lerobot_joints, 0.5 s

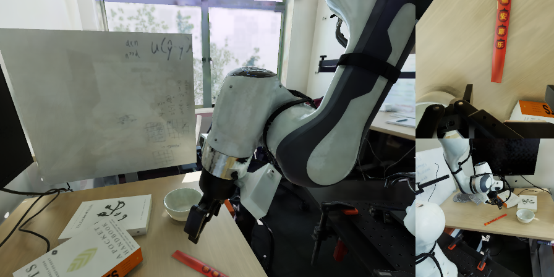R joints 27 21 -24 -140 -3 174 35, 541 6 131, 24 -12 -96, 46 89 0, 88. Camera 518 370 467, 3 -94 -33, -100 -3 -1
{"j1.pos": 27.3, "j2.pos": 21.3, "j3.pos": -23.8, "j4.pos": -140.3, "j5.pos": -3.1, "j6.pos": 173.8, "j7.pos": 35.0, "grip.pos": 100}

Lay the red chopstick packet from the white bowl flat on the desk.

{"j1.pos": 27.3, "j2.pos": 21.0, "j3.pos": -23.9, "j4.pos": -140.3, "j5.pos": -3.3, "j6.pos": 173.4, "j7.pos": 35.8, "grip.pos": 100}
